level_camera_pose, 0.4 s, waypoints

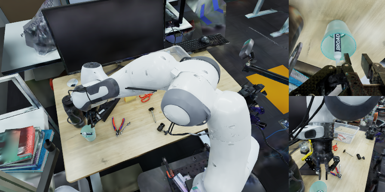R -272 854 475, -18 95 -26, 78 -2 -63, 24. Camera 1004, 0 79 61, 100 0 0
R432714369482595474578498437024

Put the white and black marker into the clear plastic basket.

R428716371480594472581500441024
